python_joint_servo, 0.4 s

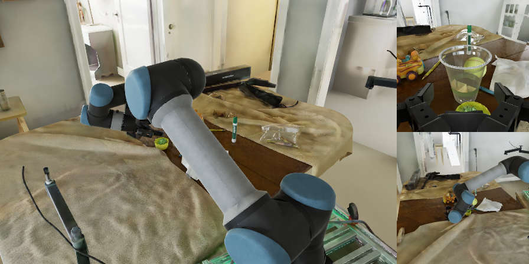R joints -164 -31 53 -55 -145 152, 655 114 88, -24 -92 -31, -97 26 0, 85. Camera -331 437 652, 78 -39 -49, -45 -89 0
arm.servo_j([-2.867, -0.542, 0.932, -0.955, -2.530, 2.661])
arm.gripper.move(0.085)

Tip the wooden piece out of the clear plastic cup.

arm.servo_j([-2.910, -0.607, 1.100, -1.093, -2.567, 2.617])
